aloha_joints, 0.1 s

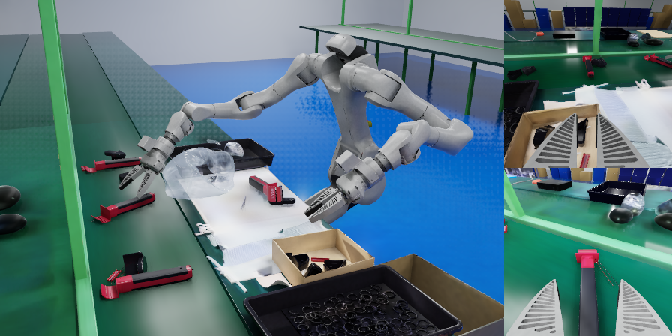R joints -28 -31 -35 -74 40 -47 9, 785 -157 58, 70 33 -63, 42 -91 0, 104. L joints 128 18 -67 -146 -45 50 -32, 339 459 156, 81 -11 -57, -13 -99 1, 31. Camera 982 1678 803, -33 -88 -34, -94 35 0
[2.234, 0.309, -1.173, -2.550, -0.777, 0.880, -0.563, 0.26, -0.481, -0.539, -0.617, -1.285, 0.694, -0.819, 0.150, 0.87]

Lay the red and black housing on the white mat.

[2.234, 0.309, -1.173, -2.550, -0.777, 0.880, -0.563, 0.27, -0.454, -0.500, -0.661, -1.177, 0.653, -0.741, 0.183, 0.52]
